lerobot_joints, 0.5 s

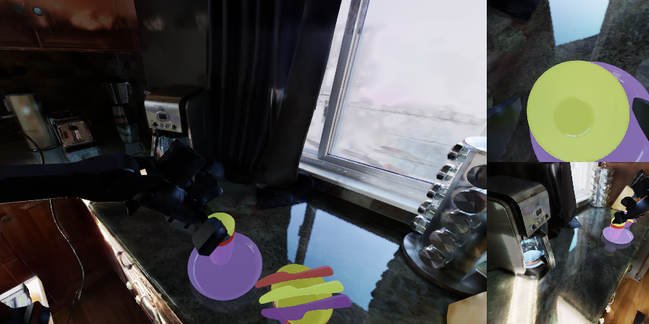R joints -18 80 67 -36 -1 0, 366 -116 126, 63 -19 -76, -30 -95 -1, 86. Camera 139 -385 478, 68 57 -47, 65 -76 2
{"j1.pos": -17.8, "j2.pos": 80.1, "j3.pos": 67.4, "j4.pos": -36.3, "j5.pos": -0.6, "j6.pos": 0.0, "grip.pos": 100}

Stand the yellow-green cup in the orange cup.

{"j1.pos": -17.8, "j2.pos": 80.2, "j3.pos": 70.3, "j4.pos": -39.0, "j5.pos": -0.5, "j6.pos": 0.0, "grip.pos": 100}
